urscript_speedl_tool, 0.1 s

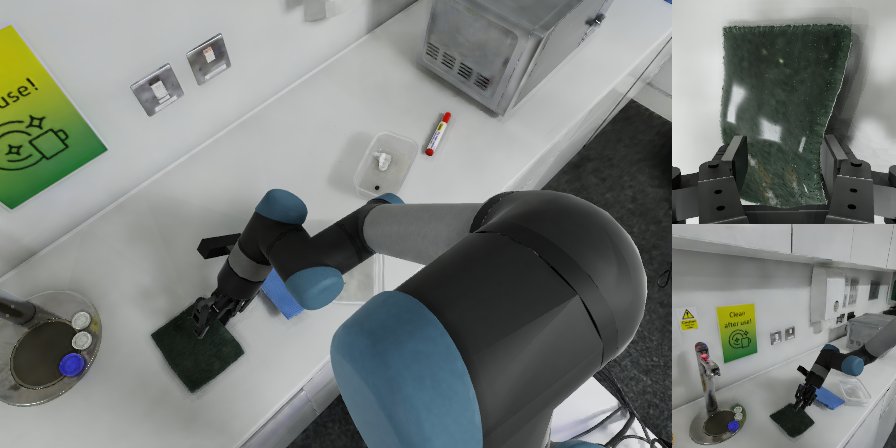R -235 797 207, -52 71 -48, 53 71 47, 42. Camera 832, -1 88 47, 100 1 0

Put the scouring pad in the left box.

speedl(in_tool([0.000, 0.000, 0.000, 0.00, 0.00, 0.00]), a=5)
rq_move(141)
